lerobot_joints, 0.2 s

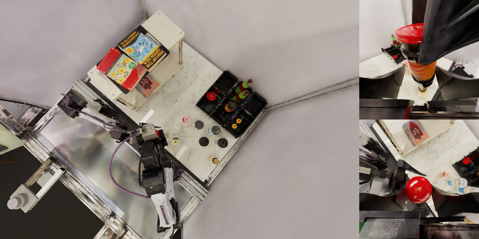R joints 52 52 81 -68 -2 -1, 123 -133 310, 45 63 -63, 81 -58 0, 67. L joints -88 96 43 65 -37 10, 129 -140 231, 64 -75 17, -76 -65 -3, 86. Camera 200 -243 1024, 9 9 -99, 64 -77 -1
{"right_j1.pos": 52.0, "right_j2.pos": 52.1, "right_j3.pos": 80.6, "right_j4.pos": -67.9, "right_j5.pos": -1.6, "right_j6.pos": -0.6, "right_grip.pos": 78, "left_j1.pos": -87.6, "left_j2.pos": 95.8, "left_j3.pos": 43.3, "left_j4.pos": 65.4, "left_j5.pos": -37.4, "left_j6.pos": 10.0, "left_grip.pos": 100}

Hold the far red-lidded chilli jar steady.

{"right_j1.pos": 52.2, "right_j2.pos": 51.2, "right_j3.pos": 80.8, "right_j4.pos": -65.5, "right_j5.pos": -1.2, "right_j6.pos": 0.0, "right_grip.pos": 52, "left_j1.pos": -87.3, "left_j2.pos": 96.1, "left_j3.pos": 44.1, "left_j4.pos": 65.4, "left_j5.pos": -37.1, "left_j6.pos": 9.8, "left_grip.pos": 100}
